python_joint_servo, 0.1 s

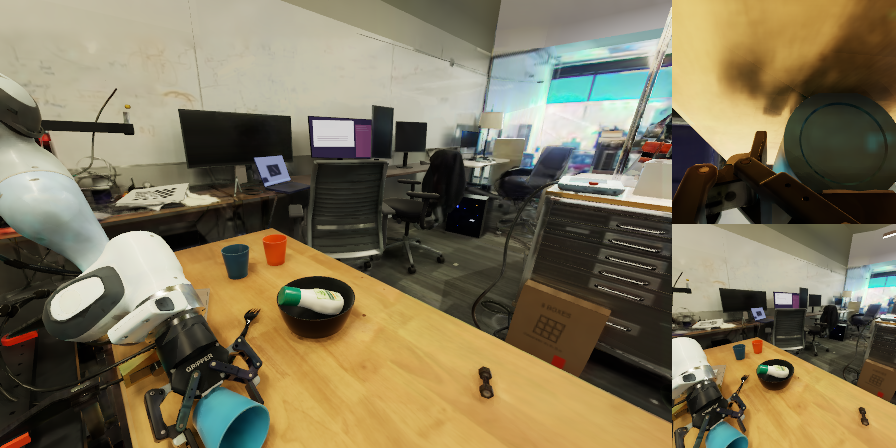R joints 75 85 -36 -142 78 178 58, 355 -195 19, 13 -79 -60, 99 16 0, 83. Camera 281 -483 407, 63 71 -32, 75 -66 1
arm.servo_j([1.307, 1.480, -0.633, -2.473, 1.353, 3.101, 1.013])
arm.gripper.move(0.083)

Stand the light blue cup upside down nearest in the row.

arm.servo_j([1.149, 1.320, -0.589, -2.482, 1.441, 3.239, 0.795])
